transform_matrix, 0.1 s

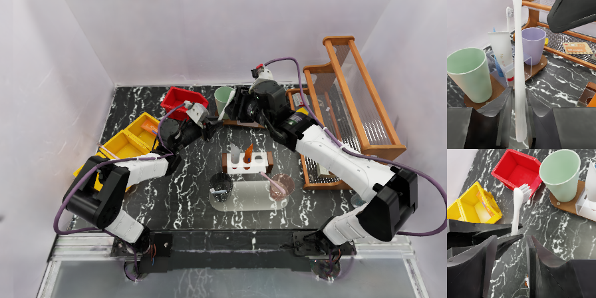R 366 -8 280, 79 49 -36, 32 -84 -44, 35. L 376 40 203, 62 -78 5, -78 -62 -2, 10. Camera -123 11 849, 51 2 -86, 0 -100 -2
right matrix: 0.523 0.321 0.790 0.366 -0.234 -0.837 0.495 -0.008 0.820 -0.443 -0.362 0.280; gripper: 0.035
left matrix: -0.050 -0.781 0.623 0.376 0.029 -0.625 -0.780 0.040 0.998 -0.021 0.054 0.203; gripper: 0.010

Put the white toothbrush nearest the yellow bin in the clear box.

right matrix: 0.527 0.305 0.794 0.369 -0.254 -0.835 0.489 -0.001 0.811 -0.459 -0.362 0.287; gripper: 0.034
left matrix: -0.057 -0.769 0.637 0.374 0.067 -0.639 -0.766 0.049 0.996 -0.001 0.088 0.208; gripper: 0.000
